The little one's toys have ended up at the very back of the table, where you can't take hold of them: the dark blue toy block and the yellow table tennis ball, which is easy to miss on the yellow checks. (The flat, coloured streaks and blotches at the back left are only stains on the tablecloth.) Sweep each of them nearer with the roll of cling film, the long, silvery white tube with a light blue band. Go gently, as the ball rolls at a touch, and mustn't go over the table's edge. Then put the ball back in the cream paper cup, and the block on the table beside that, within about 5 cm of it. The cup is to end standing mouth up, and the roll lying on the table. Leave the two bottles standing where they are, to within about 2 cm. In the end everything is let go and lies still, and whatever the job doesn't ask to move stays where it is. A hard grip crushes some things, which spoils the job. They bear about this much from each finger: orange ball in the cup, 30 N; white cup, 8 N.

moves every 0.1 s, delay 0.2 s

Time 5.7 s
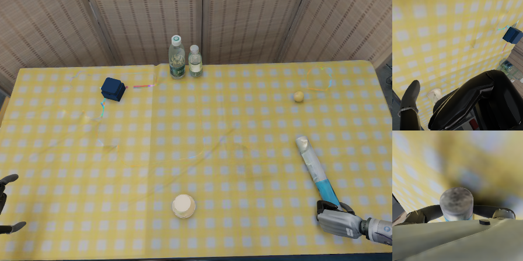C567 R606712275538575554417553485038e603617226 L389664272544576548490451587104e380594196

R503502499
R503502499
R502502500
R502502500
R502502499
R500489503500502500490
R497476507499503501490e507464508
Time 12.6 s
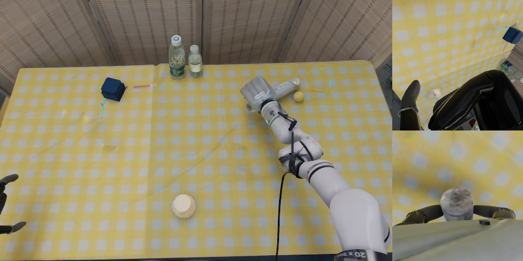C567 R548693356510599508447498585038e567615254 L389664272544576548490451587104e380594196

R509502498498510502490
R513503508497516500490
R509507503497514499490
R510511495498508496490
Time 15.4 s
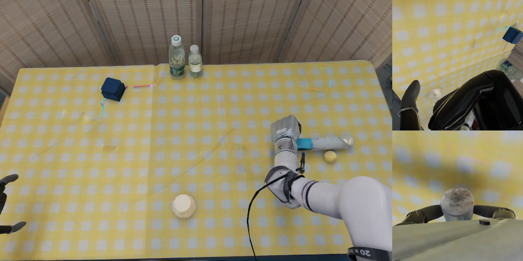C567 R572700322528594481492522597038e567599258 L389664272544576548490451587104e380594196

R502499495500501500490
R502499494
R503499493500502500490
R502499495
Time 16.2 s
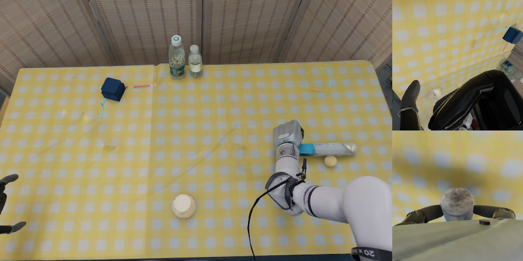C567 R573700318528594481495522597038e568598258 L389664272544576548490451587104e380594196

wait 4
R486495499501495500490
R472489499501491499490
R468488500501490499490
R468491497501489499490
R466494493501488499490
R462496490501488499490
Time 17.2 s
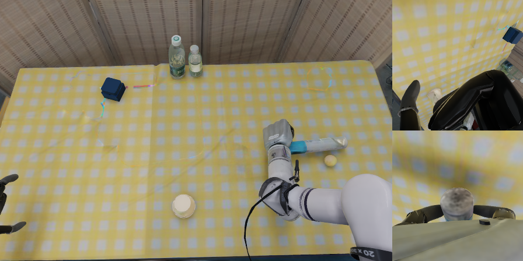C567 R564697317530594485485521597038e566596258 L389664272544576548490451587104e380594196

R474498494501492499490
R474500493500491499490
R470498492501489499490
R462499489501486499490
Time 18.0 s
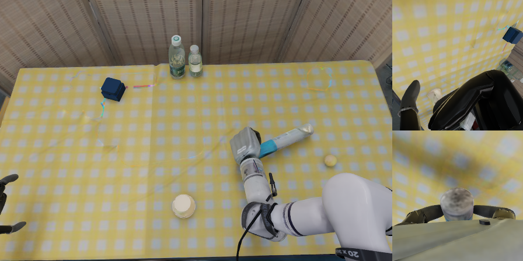C567 R541694312535594496459519589038e560596260 L389664272544576548490451587104e380594196

R477500493500491499490
R476501493500491499490
R471500492501488498490
R463501490501485499490
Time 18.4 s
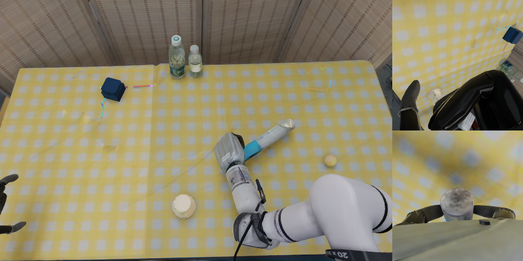C567 R530694309536593502447519583038e555596260 L389664272544576548490451587104e380594196

R464503490501486499490
R464504490501486498490
R466504491501486498490
R467504493501486498490
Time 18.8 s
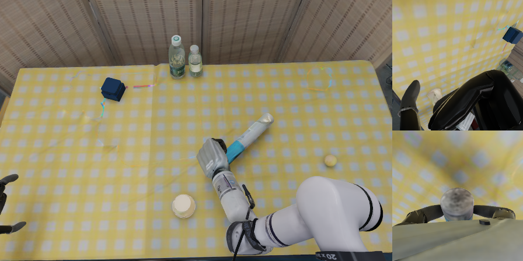C567 R516694305537592511433518572038e551597260 L389664272544576548490451587104e380594196

R466506493501485498490
R467506493501486499490
R468507494501486499490
R466508495502485498490
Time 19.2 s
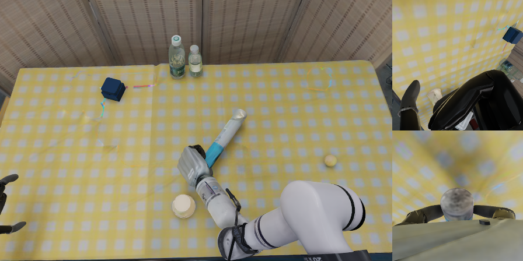C567 R502696302535592519421519558038e546599260 L389664272544576548490451587104e380594196

R469508495502486498490
R469509495501486498490
R467510497501485498490
R470509497501487498490
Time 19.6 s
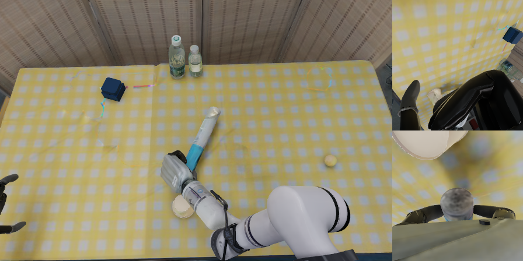C567 R490698301532591527411519542038e542602259 L389664272544576548490451587104e380594196

R471509497501487498490
R467511498502485498490
R471510498502486499490
R471511498501487499490 L511506504502505506460
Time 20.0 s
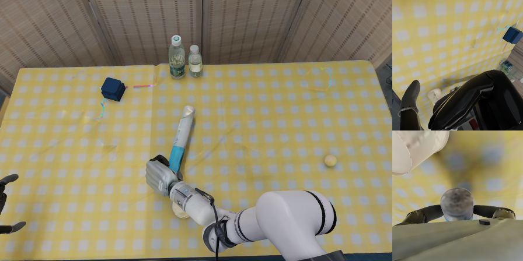C567 R477702300528589535405520525038e538605258 L389664272544576548490451587104e380595197

R469513500501486498490e489516493 L521511508503510512460
R478510500501490498490 L520509507502508508485
R488510501502493498490 L520509507503508509500
R490513500501495499490 L524512508504510513500
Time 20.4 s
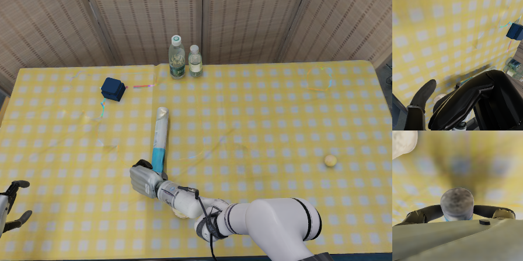C567 R466706300522589540403521508038e535610256 L394667274539579546502449586062e380598198

R494514500501497499490 L531514510504513514500
R498512499 L530514511504513515500
R500506500500500500526 L530515511504513515500
R500503499500500499526 L531516510503513514500
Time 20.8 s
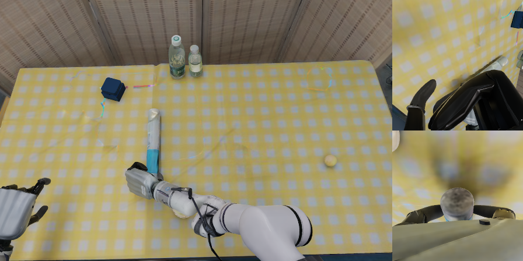C567 R462710300521588542402522502038e533615254 L403671277530584546524447581062e381604202

R500502499500500499522 L530516509503513514500
R500501498500499500506 L530515510503513515500
R504487498499501501500 L527514509503511513500
R508472499499504501500 L524512508503510511500
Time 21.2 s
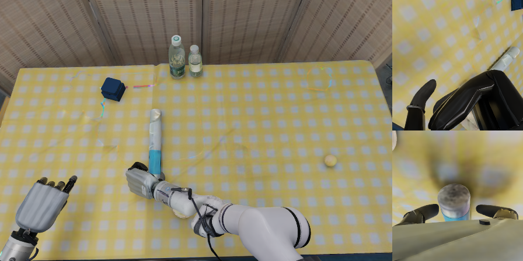C567 R462711300521588543403522503053e533615254 L414677282519587546549451572062e383609208

R507466502499505502500 L519511506502509510500
R515475501497510505500 L523512507503510512500
R526483501495514507500 L527514509503512515500
R532489502495517507514 L531516509503513515500
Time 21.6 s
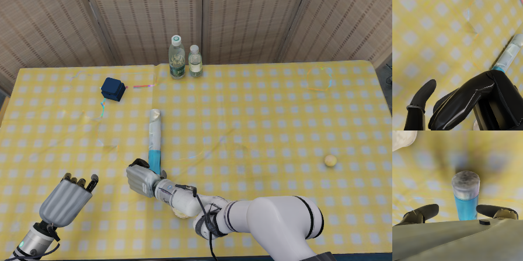C567 R465701300521589540402520508053e536607257 L423682285511587548566458562062e386612214

R532490503495517507514 L529515510504513515500
R532492501495517507509 L530516509503513515500
R532491502495517507500 L529516510503513515500
R531491501495517507500 L529516510503512515500
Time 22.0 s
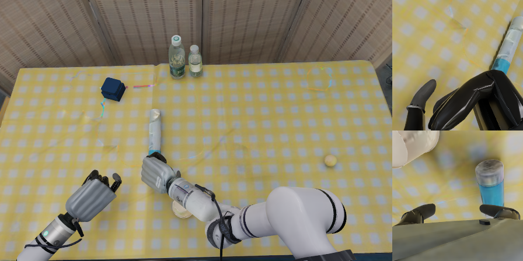C567 R477697300520594529405511529063e543603259 L434688289500585552584471547062e389613221

R531491502495517507500 L529516509504512516500
R531491501495517507500 L530515509503513515500
R531491502495517507500 L531515509503513515500
R531491502495517507500 L529515510504513516500
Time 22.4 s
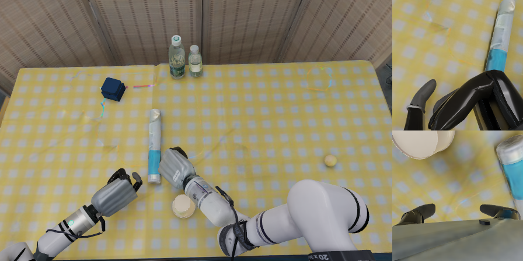C567 R490693301516597517414505550063e550601260 L445694293491581558595489530062e394614229

R531491502496517507500 L529516509503512515500
R519495501498510504500 L518509506502507509500
R516496500498509504500 L515508506502507508500
R517495500497510505500 L516509507502507510500
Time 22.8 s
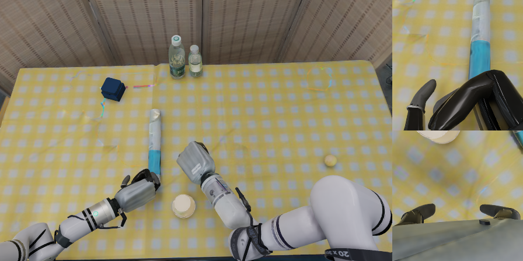C567 R502690301510599509427501568063e557600260 L456699296485576564599508514062e400613237

R520494502497511504500 L519509506502508510500
R512496501498506503500 L512506503501505505500
R509497500498505502500 L504502502
R509497500498505502500
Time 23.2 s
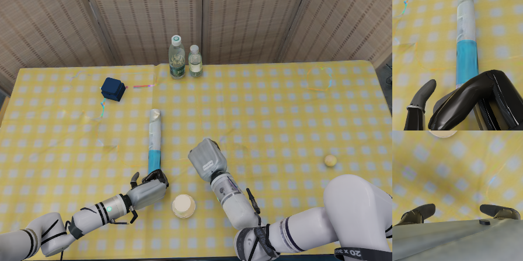C567 R508688302505600504436500577063e561599259 L462702299482572567598520505062e404613241

R509497501499505502500
R508498501499504502500
R507498500499504502500
R507498500499504502500
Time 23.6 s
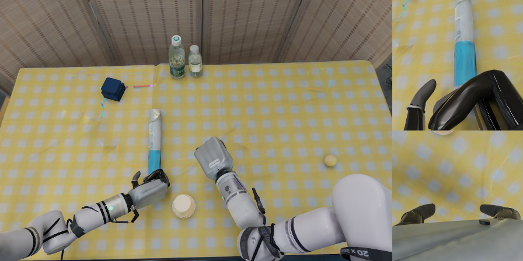C567 R511687302503600502441500581063e564598259 L462703299482571568598521504062e405613242

R507498500499504502500
R506498500499503501500
R503499500
hold
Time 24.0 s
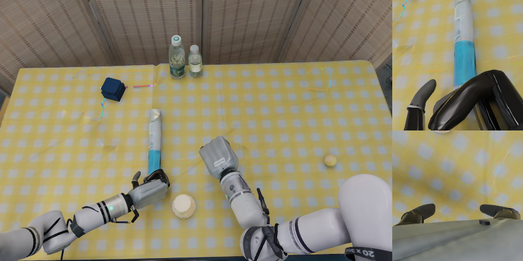C567 R514686302500600500446500584063e565598258 L462703299482571568598521504062e405613242

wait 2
L502511502502500502500
L504522505505501504500
L504524502503501503500
L502520499
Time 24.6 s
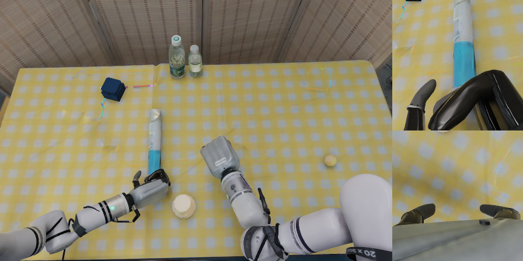C567 R515686302500600500446500584063e566598258 L463705300481569570597522504062e406616242

L500514499
L500511498
L500505499500500500460
L500502499500500500460
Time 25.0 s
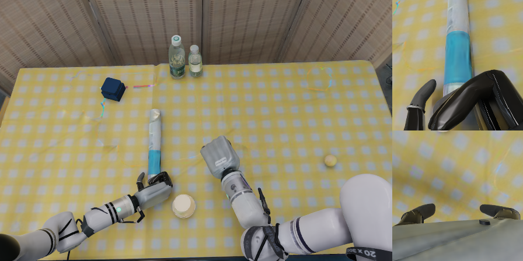C567 R515686302500600500446500584063e566598258 L464713301480567571597524504062e411623240

L499501500500500500461
L498501500500499500466
L498501499500499500466
L498501499500499500466
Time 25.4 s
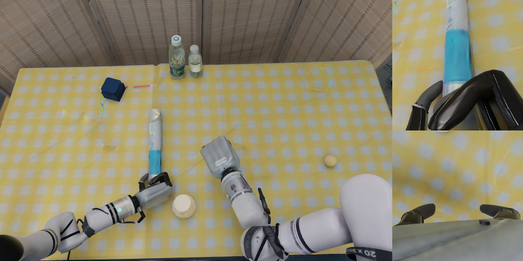C567 R515686302500600500446500584063e566598258 L464713300481567571597524503039e411624240

L499489503
L500477506499498499490
L500473521498494497490
L500477532498491496490
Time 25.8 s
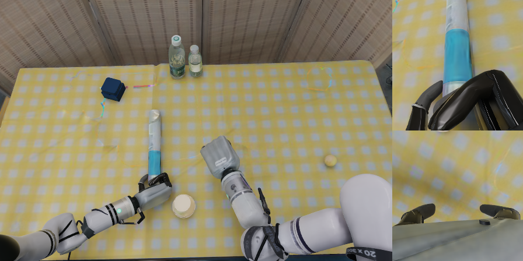C567 R515686302500600500446500584063e566598258 L464711300480568570597524504039e410622241

L501479534498490496490
L503482534497489495490
L503484536497489495490
L502485535497490496490
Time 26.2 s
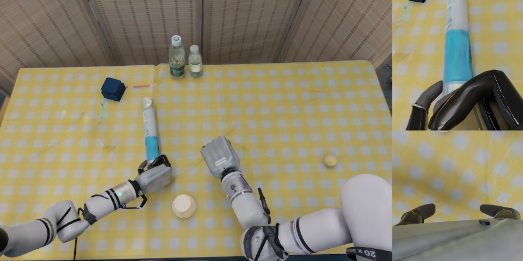C567 R515686302500600500446500584063e566598258 L464703311476572565597519515039e410616244

L502485535497490496490
L502484537497489495490
L503484536498489495490
L505486534497490495490
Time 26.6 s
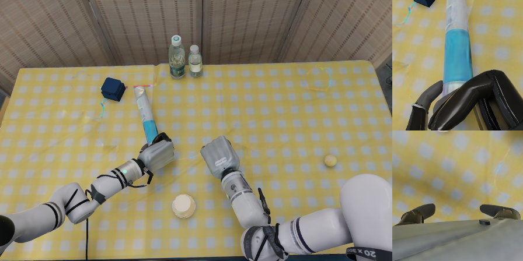C567 R515686302500600500446500584063e566598258 L464698325471578556595514529039e414613248

L505487533496490495490
L504486532498491496490
L504491520499494498490
L503493516499495498490
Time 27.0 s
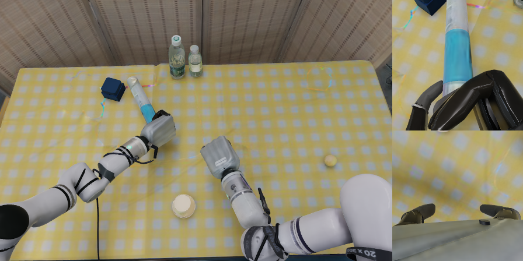C567 R515686302500600500446500584063e566598258 L465693338469582547590510543039e420611252

L503493516498495497490
L503491517499496498490
L503494513500497499490
L502496510500497499490
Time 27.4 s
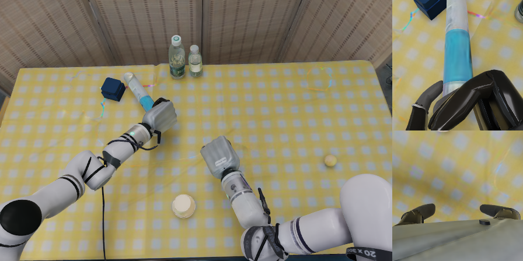C567 R515686302500600500446500584064e566598258 L465690346468585542586508550039e425611254

L502496508
L503495508499498499490
L502496508
L502497508500498499490
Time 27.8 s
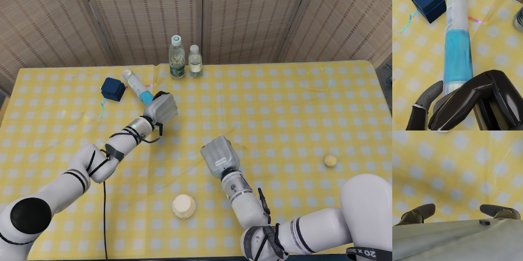C567 R515686302500600500446500584064e566598258 L466689349468586540584507554039e429611255

L502497507
L503498503
L502498502
L501499501
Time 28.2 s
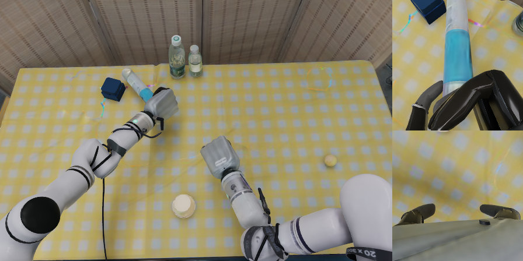C567 R515686302500600500446500584064e566598258 L466688352468587538583506556039e431611255

hold
L501498500
L501498500
hold
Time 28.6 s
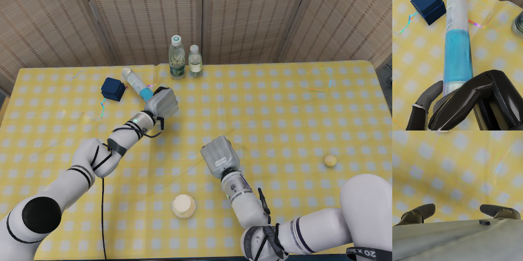C567 R515686302500600500446500584064e566598258 L466688352468586538583507555039e432611255

hold
hold
L496508498500501500490
L492518495501503500490
L494523494501503502490
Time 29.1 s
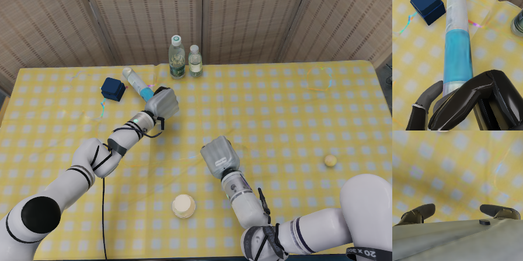C567 R515686302500600500446500584064e566598258 L466688352468587539583506555039e432612255

L500521495
L498511496500500500490
L493505495500498501490
L491501506499490501490
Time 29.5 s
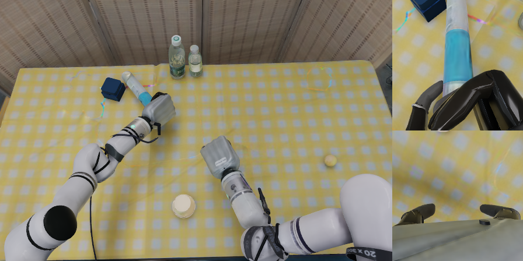C567 R515686302500600500446500584064e566598258 L464695351468586540584506554039e435619253

L491500516498483500490
L488501513497482501490
L481503506496482502490
L475508498496482502490
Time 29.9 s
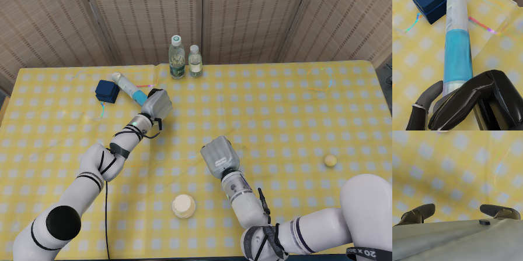C567 R515686302500600500446500584064e566598258 L459694355460585535575508566039e437620253

L476514492497484503490
L479516486496482500490
L481513485496480498490
L483506484496478498490
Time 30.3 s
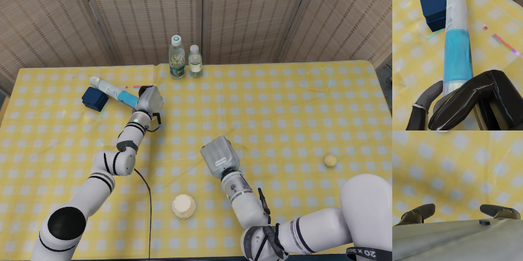C567 R515686302500600500446500584064e566598258 L449696355446581524559515580039e441622252

L483506481495477498490
L486506473496482498490
L491505469498488497490
L485500469500493500490
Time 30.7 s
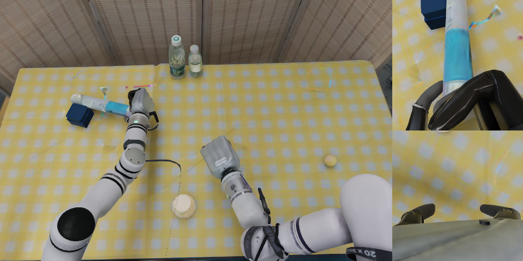C567 R515686302500600500446500584064e566598258 L442698349442581506537519591039e443622252

L481497473501494501490
L488499482500497501490
L492500485500498501490
L493500484500498500490
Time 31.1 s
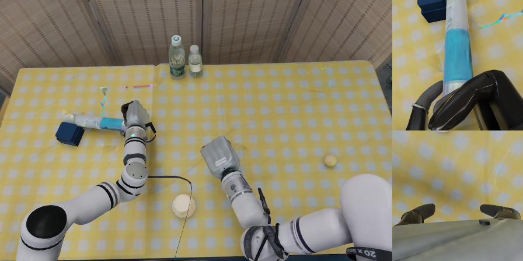C567 R515686302500600500446500584064e566598258 L439698338443582500528520594039e433619252

L494501484500498500490
L493499489
L496500493500499501490
L497500494e499497501
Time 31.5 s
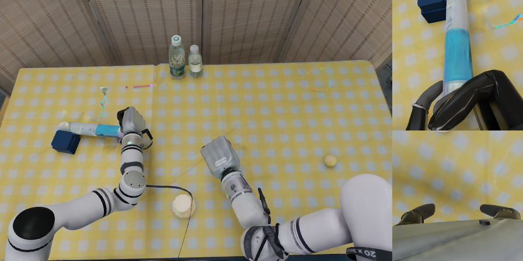C567 R515686302500600500446500584064e566598258 L436698332444583498525520595039e429619252

L498500492500499500490
L499500492
L497500493500499501490
L496500493
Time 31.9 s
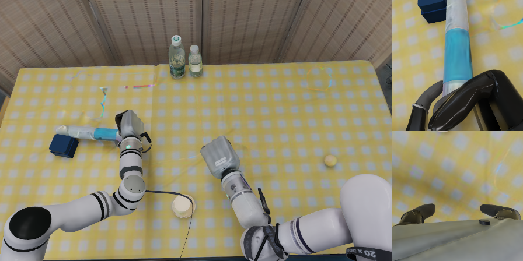C567 R515686302500600500446500584064e566598258 L436698329443582498524519595039e428618252

L498500494500499500490
L499501497
hold
hold
